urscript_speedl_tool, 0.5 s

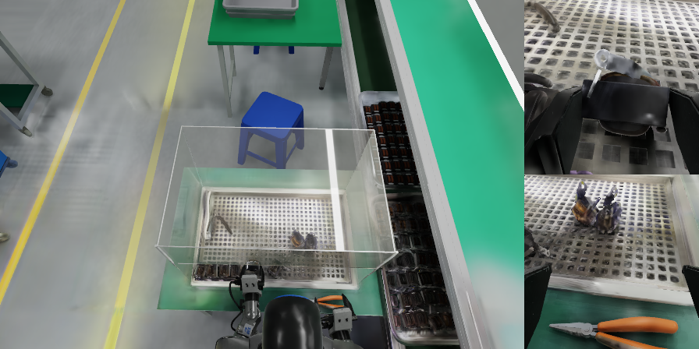R 203 1035 147, -13 32 94, 99 2 13, 82. L -41 1122 267, 0 25 97, 100 -6 2, 50. Camera 1163, -1 87 50, 100 1 0

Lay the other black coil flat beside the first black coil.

speedl(in_tool([0.000, 0.000, 0.000, 0.00, 0.00, 0.00]), a=5) # right
rq_move(0) # right
speedl(in_tool([0.001, 0.000, -0.001, 0.00, -0.02, 0.00]), a=5) # left
rq_move(78) # left
